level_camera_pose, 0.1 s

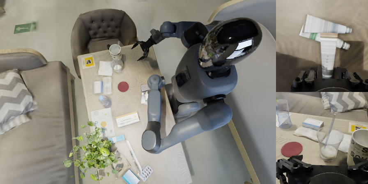R -30 1103 609, -75 57 -33, -41 -2 91, 103. L 123 1243 343, 8 100 2, -19 0 98, 41. Camera 1260, 0 96 28, 100 0 0
R493776402425557467459498591103 L531811336508600502481500598041

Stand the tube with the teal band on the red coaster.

L531811336508600501481500598028
